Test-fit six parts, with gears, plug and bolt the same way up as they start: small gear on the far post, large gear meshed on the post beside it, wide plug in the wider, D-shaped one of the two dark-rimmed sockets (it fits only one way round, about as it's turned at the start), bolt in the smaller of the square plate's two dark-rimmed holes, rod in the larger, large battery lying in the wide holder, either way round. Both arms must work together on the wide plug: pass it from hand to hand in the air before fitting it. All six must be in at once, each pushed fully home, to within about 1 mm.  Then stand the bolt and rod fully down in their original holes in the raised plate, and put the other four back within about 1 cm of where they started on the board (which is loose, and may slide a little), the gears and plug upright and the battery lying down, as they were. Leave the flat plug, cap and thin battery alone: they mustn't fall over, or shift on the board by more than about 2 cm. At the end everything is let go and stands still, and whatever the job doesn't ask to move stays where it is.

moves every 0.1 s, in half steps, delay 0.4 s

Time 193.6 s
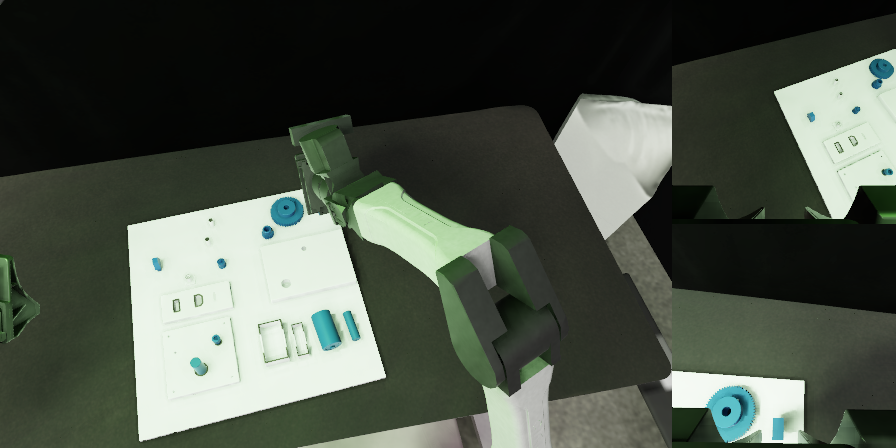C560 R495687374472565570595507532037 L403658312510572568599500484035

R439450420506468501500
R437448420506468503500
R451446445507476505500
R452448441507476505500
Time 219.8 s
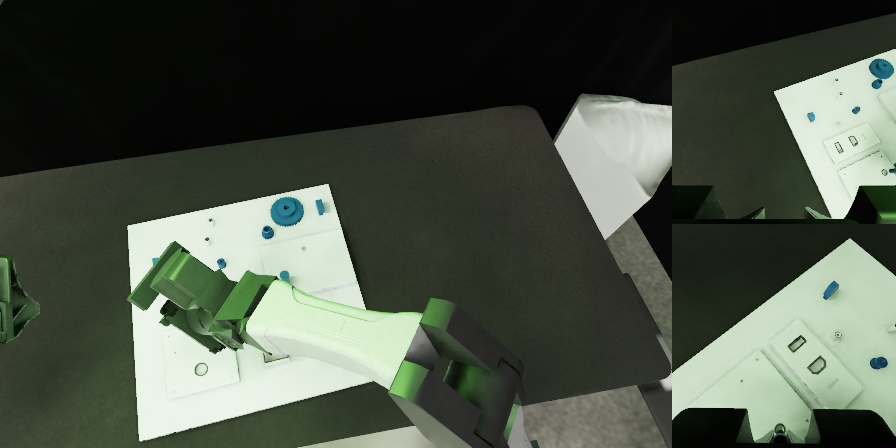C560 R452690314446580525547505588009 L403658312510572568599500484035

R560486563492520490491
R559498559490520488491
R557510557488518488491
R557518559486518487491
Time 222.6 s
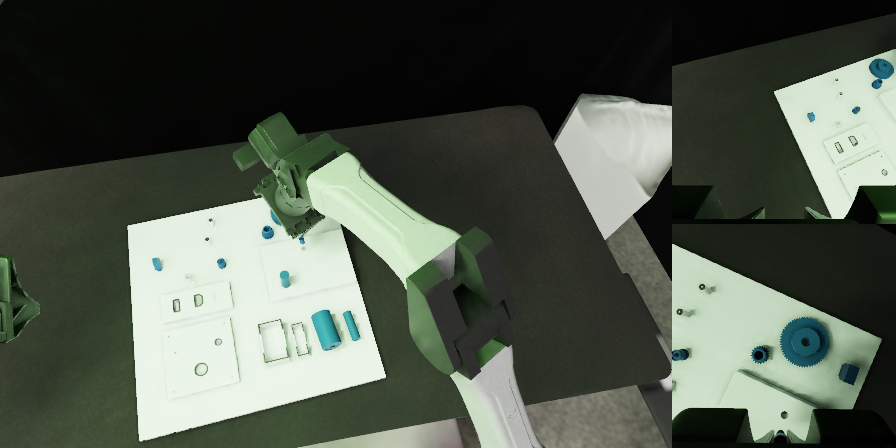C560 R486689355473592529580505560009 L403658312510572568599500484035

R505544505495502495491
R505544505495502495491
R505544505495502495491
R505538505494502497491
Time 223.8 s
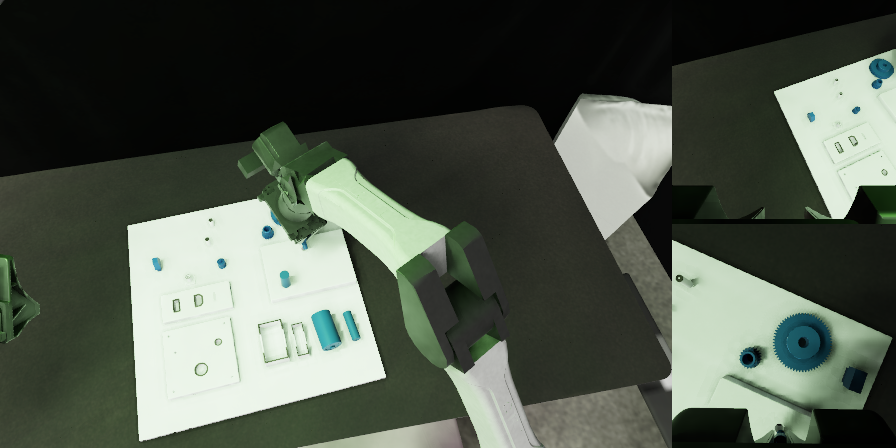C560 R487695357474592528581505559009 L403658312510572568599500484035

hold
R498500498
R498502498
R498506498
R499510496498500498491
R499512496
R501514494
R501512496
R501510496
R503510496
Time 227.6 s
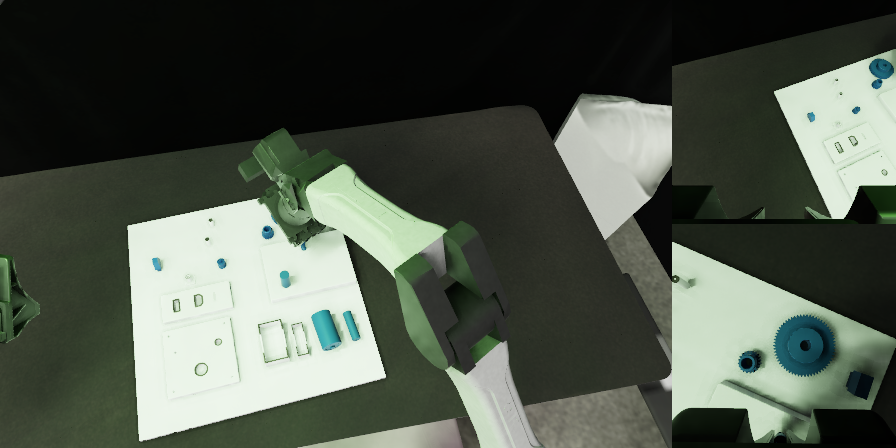C560 R486698357472591531581505558009 L403658312510572568599500484035

R500504498518498513491
R500494500518500513490
R498494500511498508491
R498494502505498505491
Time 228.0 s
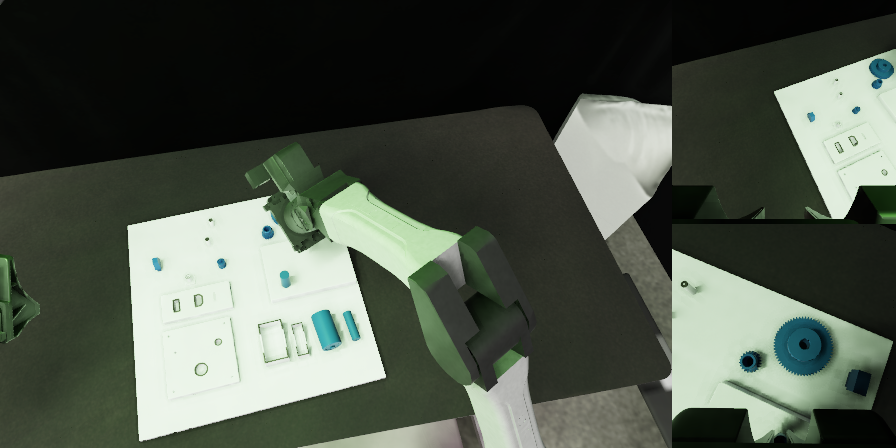C560 R487699356466586539581505559010 L403658312510572568599500484035

R498494500
R500494500
R500494500
R500494498
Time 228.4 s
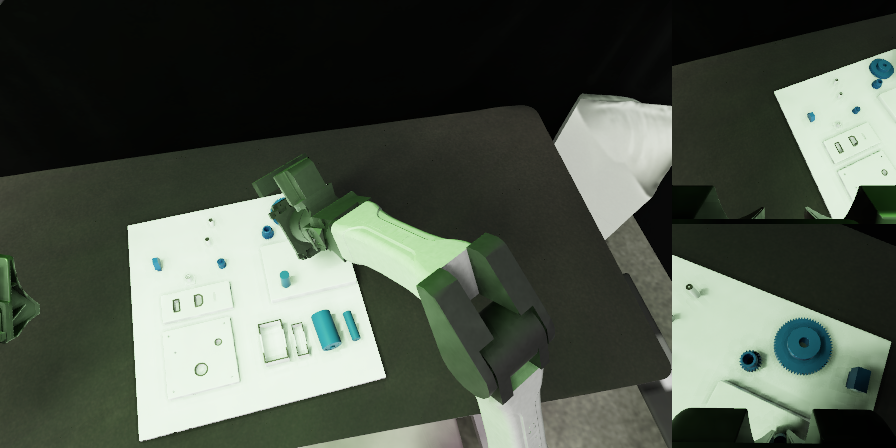C560 R487699356461580546580505559009 L403658312510572568599500484035

R500494498
R500494498
R500468500505500505491
R500442500511500508491
R498428500512498510522
R498416500514498511522
R498408502514498511520
R495400505516500513500
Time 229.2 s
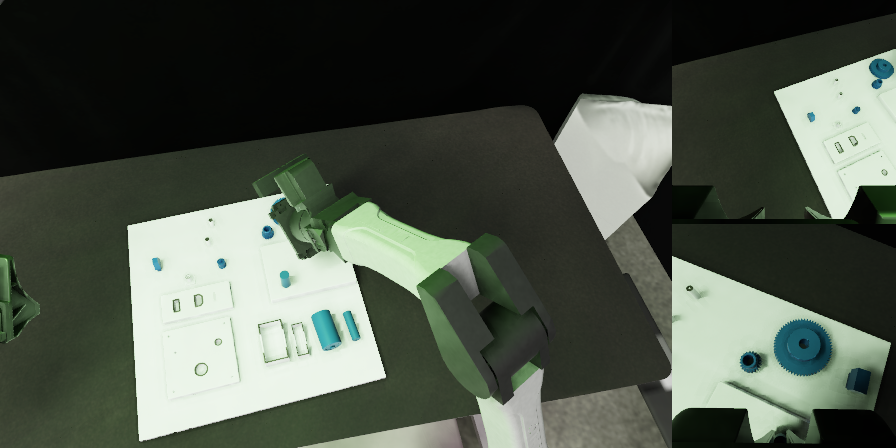C560 R487699356461580546580505559009 L403658312510572568599500484035

R495402507516498513500
R495410505514498511500
R495404503516498513500
R497394504518498513500
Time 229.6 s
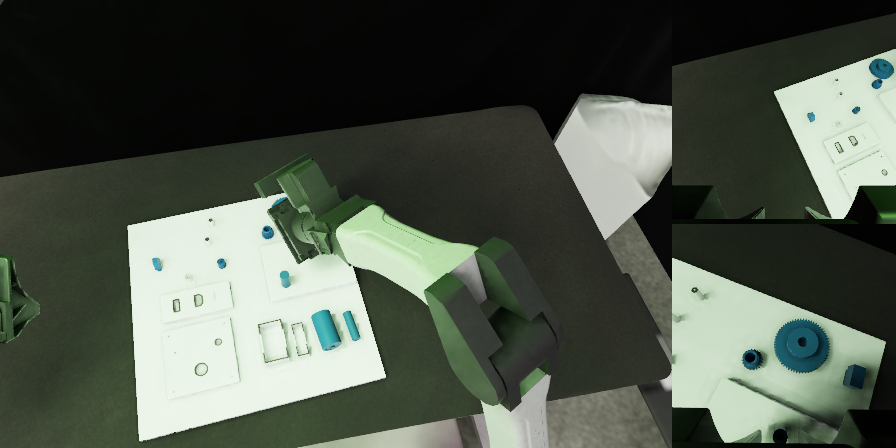C560 R487697355460578548580505559031 L403658312510572568599500484035

R508380499520500516500
R519370497520500516500
R545378488518502513500
R562390481512502510500
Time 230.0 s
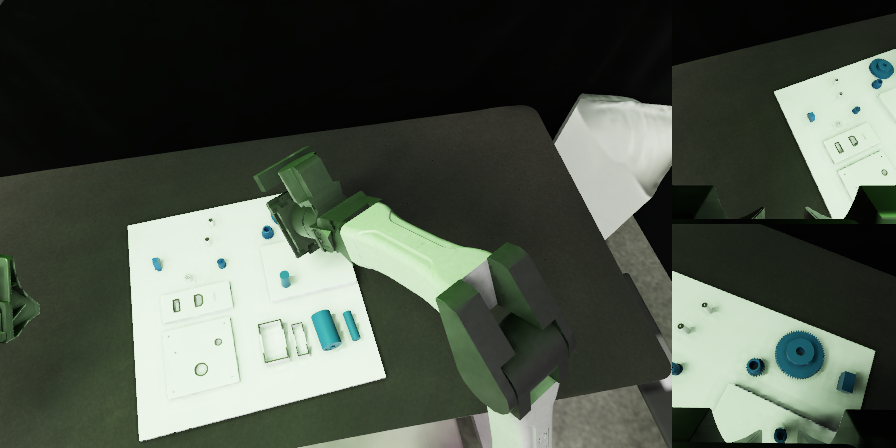C560 R487692356458575550580505559031 L403658312510572568599500484035

R566412481509502508500
R573424480505502505500
R576434473
R582436464502500502500
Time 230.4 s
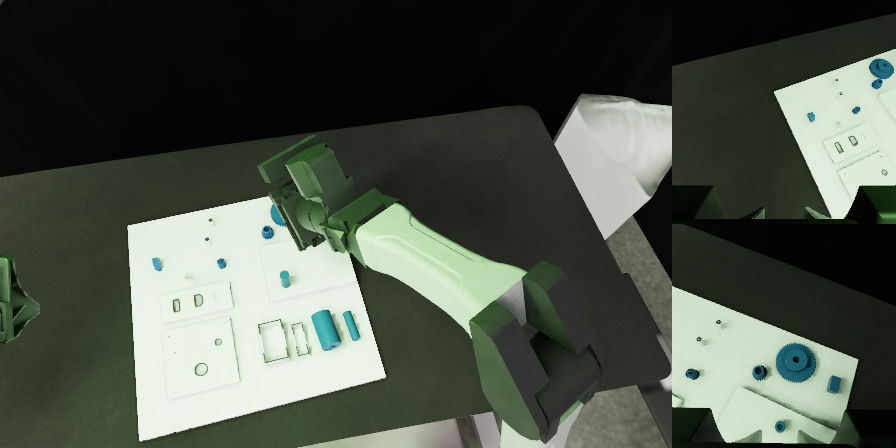C560 R491679354455570556580505559031 L403658312510572568599500484035

R562438472
R560434472505498505500
R564436469503496505500
R580438459502498502500
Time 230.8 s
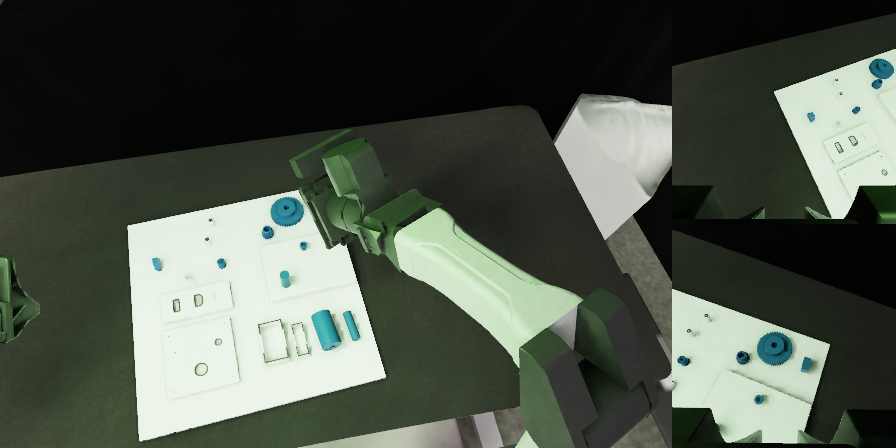C560 R501675352457570557582505557031 L403658312510572568599500484035

R567440467
R563440465
R566444461502496502500
R577446457
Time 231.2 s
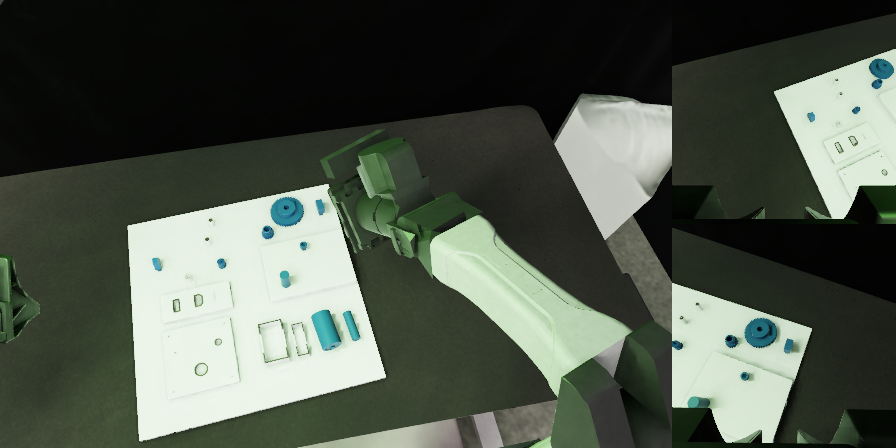C560 R511672348458571557583506555031 L403658312510572568599500484035

R566446463
R553450463504496503500
R541454463502494502500
R539458464502494502500
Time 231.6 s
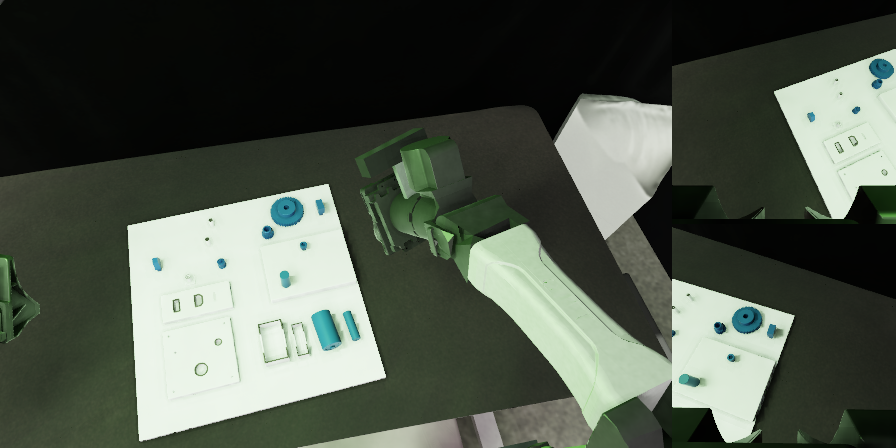C560 R522667345460572557585506553031 L403658312510572568599500484035

R536458468504496501500
R530456471506496503500
R525456476506494503500
R522460478506496503500
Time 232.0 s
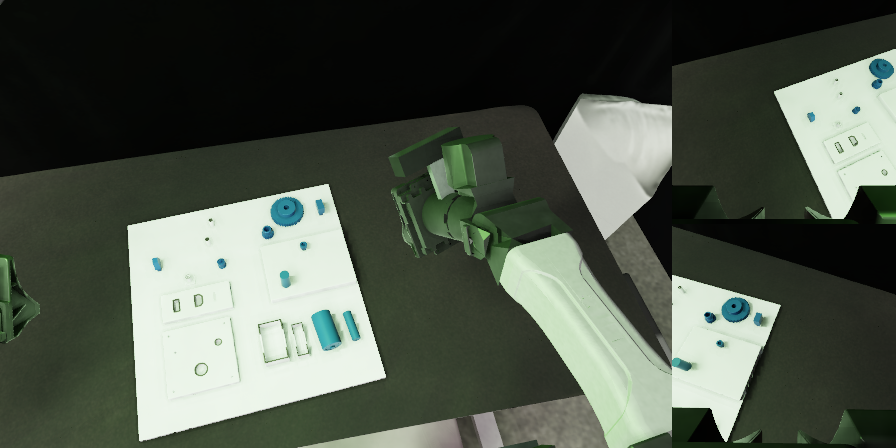C560 R531664342461573556585506552031 L403658312510572568599500484035

R520460479508496503500
R516456480509496504500
R518454481509496504500
R513456482509496504500
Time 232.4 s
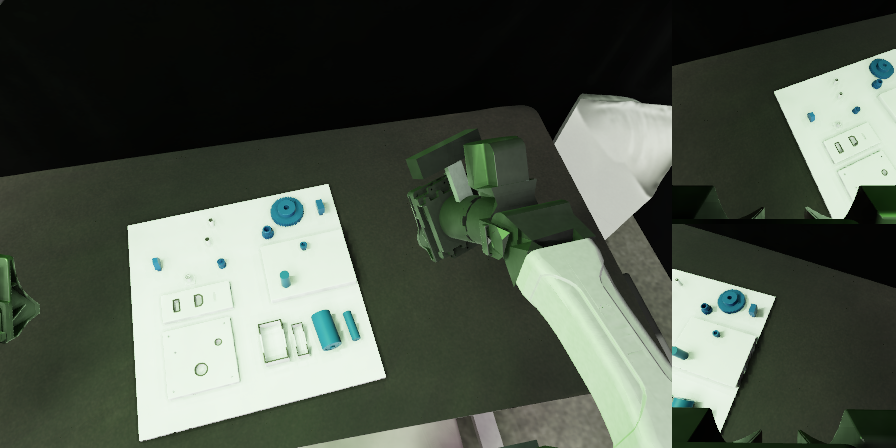C560 R537664339461574555585507551031 L403658312510572568599500484035

R509460485508496503500
R504460487509496504500
R502460488509496504500
R502458490509498504500
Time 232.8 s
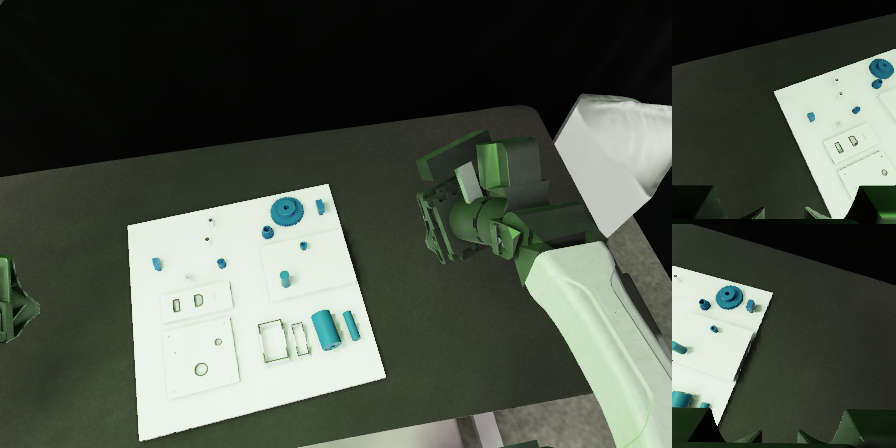C560 R539663338461574555585507552031 L403658312510572568599500484035

R502458490509498504500
R501460494509498504500
R500470498508498503500
R499480504
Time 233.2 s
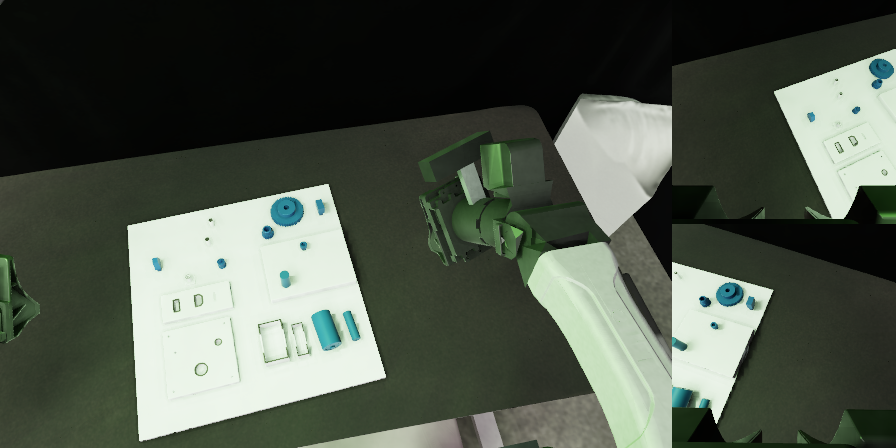C560 R539663337461575554585507552031 L403658312510572568599500484035

R499492504
hold
hold
hold
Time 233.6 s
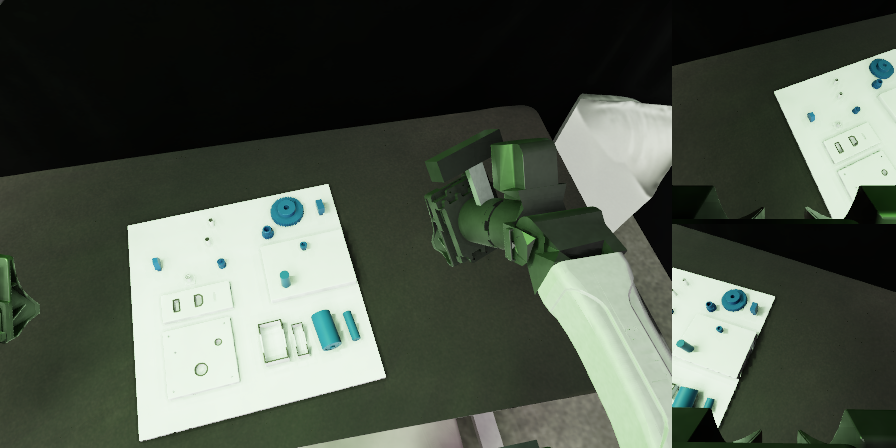C560 R540658336459572556584507553031 L403658312510572568599500484035

hold
hold
hold
hold
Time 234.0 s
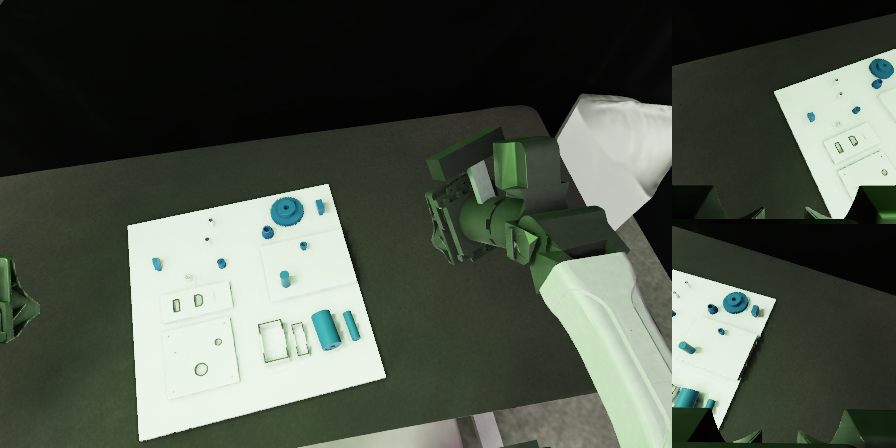C560 R540658336459572556584507553031 L403658312510572568599500484035

hold
hold
hold
hold
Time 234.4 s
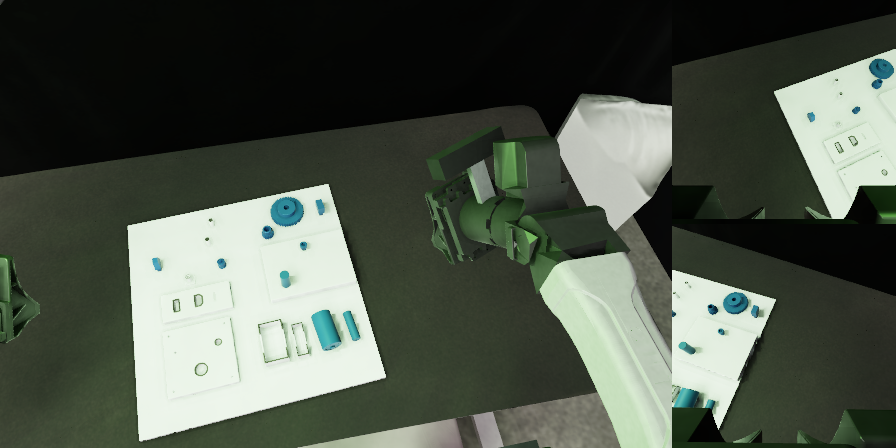C560 R540658336459572556584507553031 L403658312510572568599500484035

hold
hold
hold
hold
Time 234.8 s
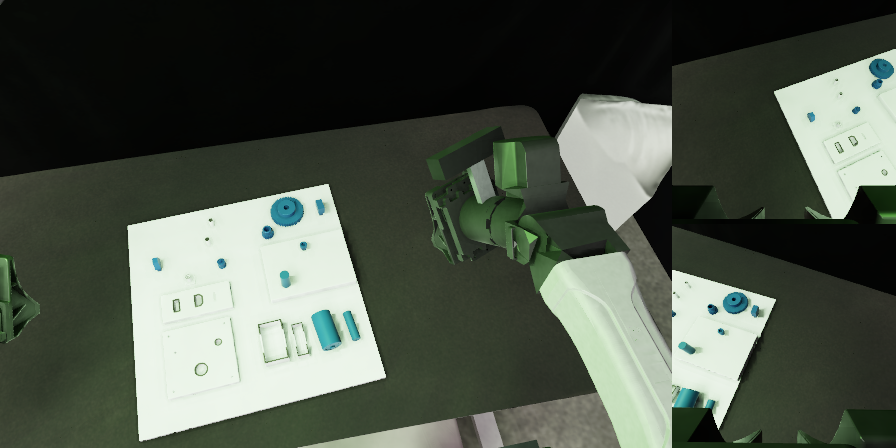C560 R540658336459572556584507553031 L403658312510572568599500484035

done
